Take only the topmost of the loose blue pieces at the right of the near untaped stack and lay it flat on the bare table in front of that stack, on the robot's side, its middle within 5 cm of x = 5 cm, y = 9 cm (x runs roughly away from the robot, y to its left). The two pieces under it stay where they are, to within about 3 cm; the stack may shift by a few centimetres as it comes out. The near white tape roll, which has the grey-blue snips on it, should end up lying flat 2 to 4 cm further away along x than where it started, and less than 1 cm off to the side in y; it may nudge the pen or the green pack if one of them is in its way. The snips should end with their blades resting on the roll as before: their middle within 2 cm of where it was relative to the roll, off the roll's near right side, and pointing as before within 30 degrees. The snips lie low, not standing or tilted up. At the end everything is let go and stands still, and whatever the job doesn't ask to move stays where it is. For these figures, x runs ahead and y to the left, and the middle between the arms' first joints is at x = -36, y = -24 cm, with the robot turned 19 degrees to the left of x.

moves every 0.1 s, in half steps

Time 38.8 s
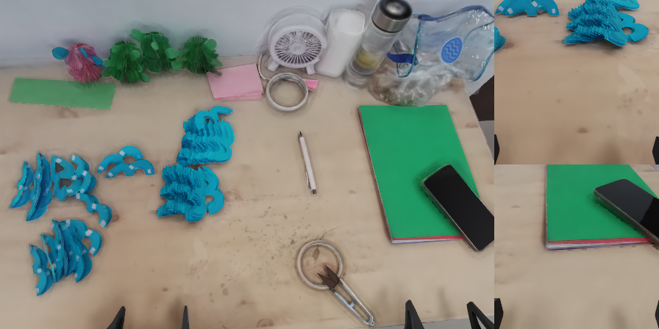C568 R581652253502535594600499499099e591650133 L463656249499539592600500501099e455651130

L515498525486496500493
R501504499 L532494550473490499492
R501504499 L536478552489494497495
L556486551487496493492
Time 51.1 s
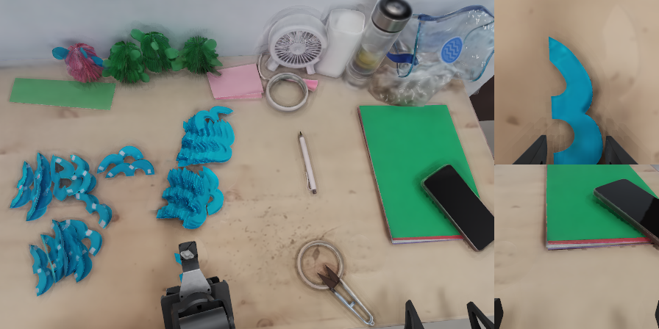C568 R581652253502535594600499499099e591650133 L477665257478591534596514526042e432612202

L506504503497498497511e506492508
L506500506
L504500504
L504500504
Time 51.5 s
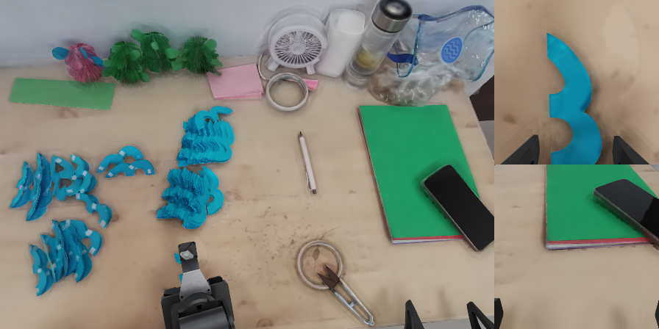C568 R581652253502535594600499499099e591650133 L477665257478591534596513526047e432611202

L504500504
L503500506
L504500504
L499500504
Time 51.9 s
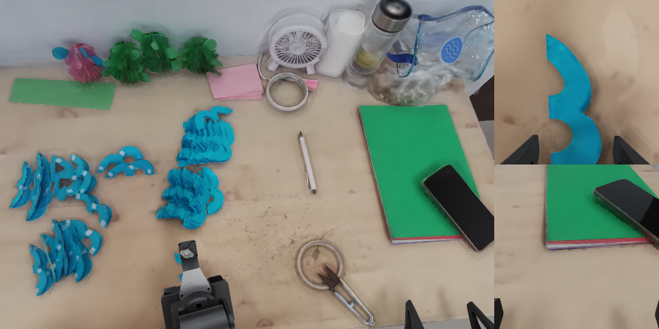C568 R581652253502535594600499499099e591650133 L477665257478592533596513526047e432611203

hold
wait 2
R470500502490490499494 L501484501
R438500504482480496495 L501466501
R441488510491482497500 L503464503
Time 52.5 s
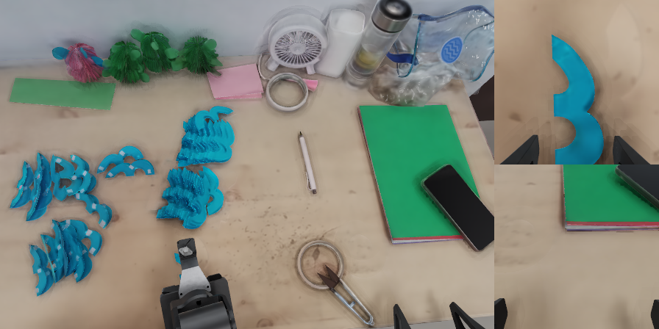C568 R574655253495545589600499506094e591650135 L477663258477592531595514527047e432608205

R441476512491482497494 L510456498504504499500
R434488505482478496494 L511450486
R441484510491482497500 L507452493506504500500e489452523
R442480511493482499494 L503448491507504501500e488440527
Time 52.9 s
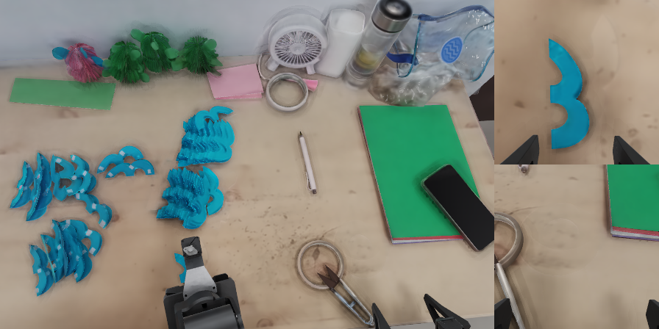C568 R564654253487554583598497518086e591650141 L480656257477592532595514528047e432601209

R432494504483478497494 L504444473
R439488508490482499500 L507454479
R441488512490482499494 L503474489504506499500
R434498503483480497494 L494494492
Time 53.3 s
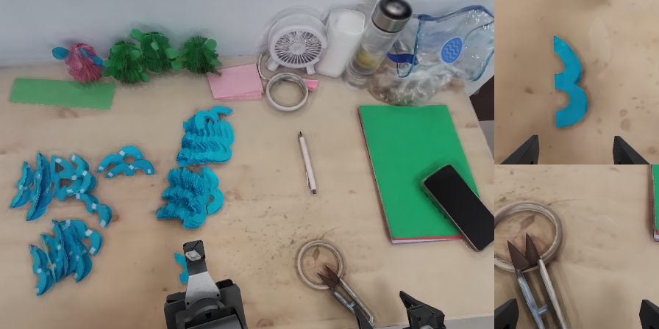C568 R554653254478563574595497530077e590650148 L481649255477591534595514527047e433594213

R435494510487482499500 L493498490
R446502512490486502500 L491500492
R461516509492490500500 L491498492
R466522509492492500500 L490500490
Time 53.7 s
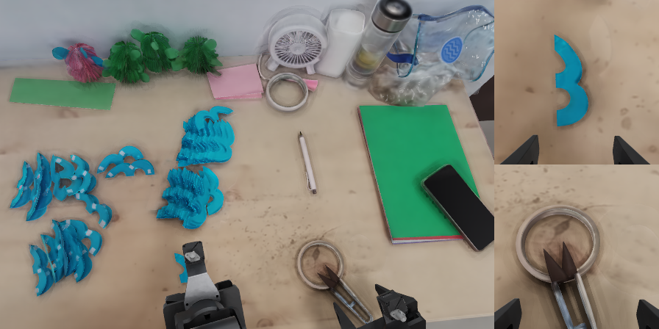C568 R546654255473568568592499538075e588649155 L481649254478591534595514527047e432594213

R468516508494492500500 L493500493
R473510508496494501500 L500502494
R480510506
R483512506
